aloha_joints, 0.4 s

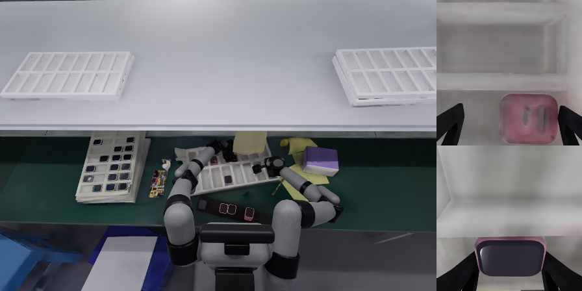R joints -29 48 -49 -100 -43 27 -74, 450 -240 24, 3 -15 -99, 98 19 0, 49. L joints -43 3 -48 -47 -2 20 -51, 556 -26 33, 8 -50 -87, -98 -17 1, 77. Camera -109 26 1220, 52 3 -85, 2 -100 -3
[-0.753, 0.052, -0.835, -0.821, -0.036, 0.353, -0.896, 0.85, -0.507, 0.839, -0.861, -1.752, -0.746, 0.475, -1.296, 0.55]

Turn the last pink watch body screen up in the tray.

[-0.749, 0.067, -0.852, -0.842, -0.024, 0.360, -0.882, 0.61, -0.507, 0.837, -0.861, -1.750, -0.747, 0.473, -1.294, 0.71]
